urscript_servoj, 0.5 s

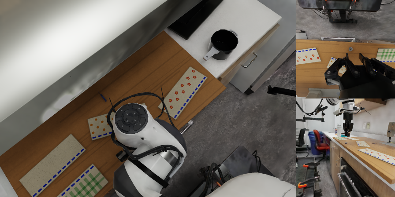R joints -1 -10 10 -141 3 132 6, 456 74 116, 1 1 -100, -2 100 1, 46. Camera 325 141 907, 28 -26 -93, -68 -73 0
servoj([-0.0178, -0.1753, 0.1729, -2.4594, 0.0493, 2.3022, 0.1009])
rq_move(120)

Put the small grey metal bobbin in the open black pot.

servoj([-0.0321, -0.1598, 0.1814, -2.4460, 0.0255, 2.2913, 0.1112])
rq_move(121)
